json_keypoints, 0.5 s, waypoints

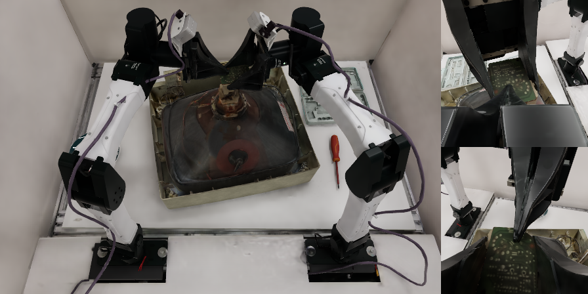R 330 22 405, -22 97 -4, 97 22 0, 52. L 338 37 417, -11 -99 -1, -99 11 -2, 0. Camera -172 37 964, 48 1 -87, 0 -100 -1
{"right": {"points": [356.7, -95.1, 409.6, 295.1, 13.8, 404.9, 364.9, 29.8, 405.2]}, "left": {"points": [350.6, 156.3, 419.0, 327.6, 38.1, 417.1, 347.5, 35.9, 417.5]}}

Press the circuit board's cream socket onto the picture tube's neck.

{"right": {"points": [350.1, -97.4, 431.4, 306.5, 15.4, 428.4, 335.7, 22.7, 431.7]}, "left": {"points": [342.1, 158.0, 442.5, 318.1, 40.0, 440.9, 338.0, 37.7, 442.0]}}
